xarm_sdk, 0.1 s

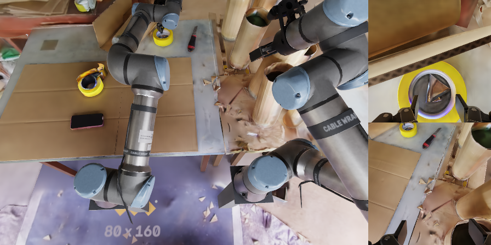R 351 -297 408, 47 17 -87, 34 -94 0, 87. L 907 67 83, 32 27 -91, 65 -76 0, 56. Camera -159 -20 928, 45 -1 -89, -4 -100 -1
right.set_servo_cartesian([350.9, -297.3, 407.7, 179.7, -29.9, 20.3])
right.set_gripper_position(847)
left.set_servo_cartesian([907.3, 67.0, 83.4, -179.8, -24.9, 40.1])
left.set_gripper_position(543)

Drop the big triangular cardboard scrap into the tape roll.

right.set_gripper_position(850)
left.set_servo_cartesian([905.0, 65.7, 86.8, -179.8, -24.9, 40.1])
left.set_gripper_position(545)
